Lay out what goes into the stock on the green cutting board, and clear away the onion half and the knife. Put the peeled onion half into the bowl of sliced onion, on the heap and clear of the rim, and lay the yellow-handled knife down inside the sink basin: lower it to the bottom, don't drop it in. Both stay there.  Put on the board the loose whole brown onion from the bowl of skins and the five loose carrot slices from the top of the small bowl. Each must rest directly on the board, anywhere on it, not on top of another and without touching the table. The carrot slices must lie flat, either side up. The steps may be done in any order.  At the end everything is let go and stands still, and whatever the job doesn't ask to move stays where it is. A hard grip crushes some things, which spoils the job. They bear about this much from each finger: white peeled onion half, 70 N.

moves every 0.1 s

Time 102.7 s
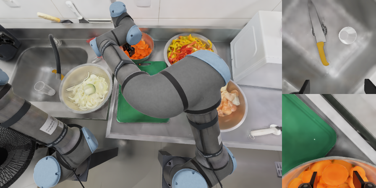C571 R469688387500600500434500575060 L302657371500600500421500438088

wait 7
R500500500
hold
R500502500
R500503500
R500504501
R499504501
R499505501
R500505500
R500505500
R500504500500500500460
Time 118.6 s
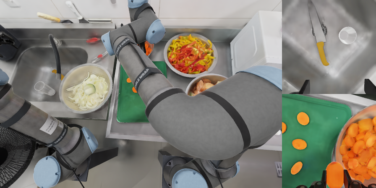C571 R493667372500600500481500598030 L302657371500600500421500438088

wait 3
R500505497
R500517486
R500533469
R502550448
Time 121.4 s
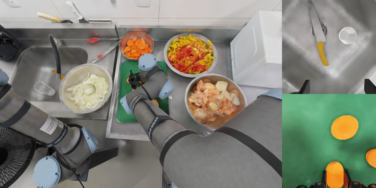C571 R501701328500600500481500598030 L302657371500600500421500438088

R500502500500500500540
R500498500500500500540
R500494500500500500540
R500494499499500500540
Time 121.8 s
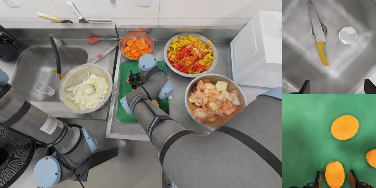C571 R501701328500600500481500598055 L302657371500600500421500438088

R500494500500500500539
R500495501500500500525
R500496501500500500517
R500497501500500500515
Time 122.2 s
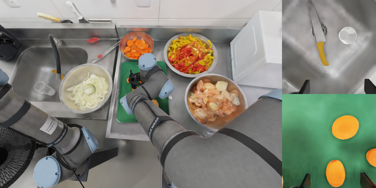C571 R502700327500600500481500598084 L302657371500600500421500438088

R500498501500500500507
R500498501
hold
hold
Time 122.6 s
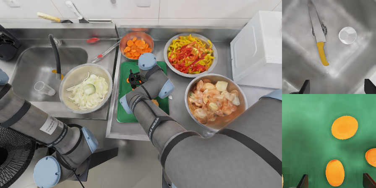C571 R501700328500600500481500598087 L302657371500600500421500438088

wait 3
R499495503
R495479510
R491455520
R489426529
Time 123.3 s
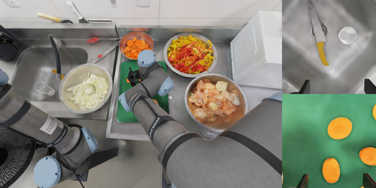C571 R500695330500600500481500598087 L302657371500600500421500438088

R489399533
R492376532
R496398523
R500391516
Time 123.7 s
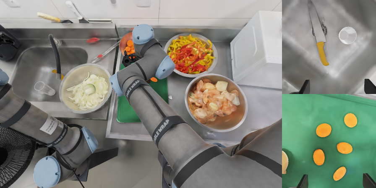C571 R498670338500600500481500598087 L302657371500600500421500438088

R505392509
R508395503
R508413500
R507439498
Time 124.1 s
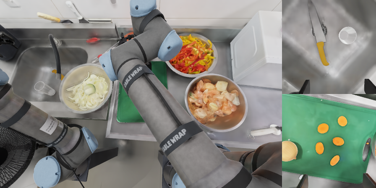C571 R499648339500600500481500598087 L302657371500600500421500438088

R504464498
R502481498
R501491499
R501496500
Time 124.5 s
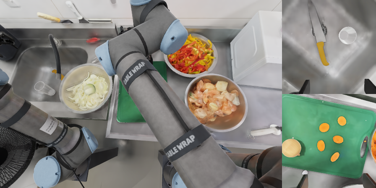C571 R500639339500600500481500598087 L302657371500600500421500438088

R500498500
hold
hold
hold
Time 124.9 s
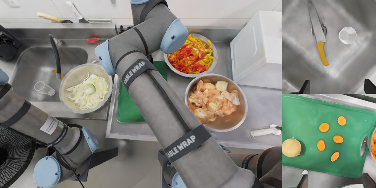C571 R500639339500600500481500598087 L302657371500600500421500438088

hold
hold
hold
hold
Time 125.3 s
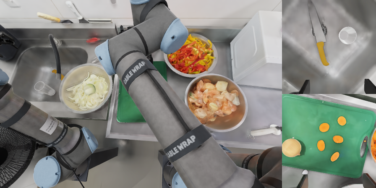C571 R500639339500600500481500598087 L302657371500600500421500438088

hold
hold
hold
hold
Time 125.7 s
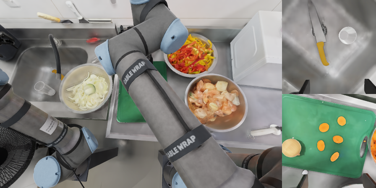C571 R500639339500600500481500598087 L302657371500600500421500438088

hold
hold
hold
hold
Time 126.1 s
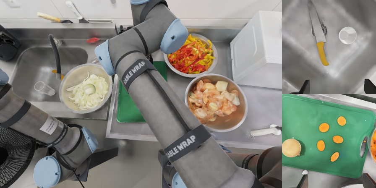C571 R500639339500600500481500598087 L302657371500600500421500438088

done
